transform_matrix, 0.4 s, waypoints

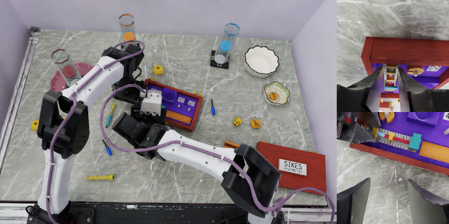R 312 44 71, 77 -3 -64, -5 -100 -1, 55. L 398 74 41, -4 -11 -99, 96 -27 -1, 23. Camera 11 12 851, 40 -4 -92, 1 -100 5
right matrix: 0.635 -0.048 0.771 0.312 -0.037 -0.999 -0.033 0.044 0.772 -0.007 -0.636 0.071; gripper: 0.055
left matrix: 0.265 0.964 -0.040 0.398 0.957 -0.268 -0.111 0.074 -0.117 -0.009 -0.993 0.041; gripper: 0.023

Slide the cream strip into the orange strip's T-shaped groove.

right matrix: 0.574 -0.552 0.605 0.285 -0.481 -0.825 -0.298 -0.067 0.663 -0.120 -0.739 0.071; gripper: 0.054
left matrix: 0.265 0.964 -0.037 0.399 0.957 -0.268 -0.112 0.076 -0.118 -0.006 -0.993 0.061; gripper: 0.028
